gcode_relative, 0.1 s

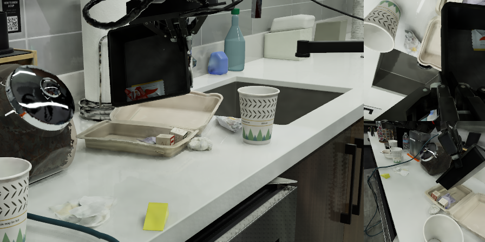R 611 467 215, 59 -10 -80, -5 99 -16, 8. Camera -592 232 366, 95 19 -25, 19 -98 0

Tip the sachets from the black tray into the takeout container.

G91 G1 X0.0 Y0.0 Z0.0 A0.1 B0.1 C0.0 S0.1
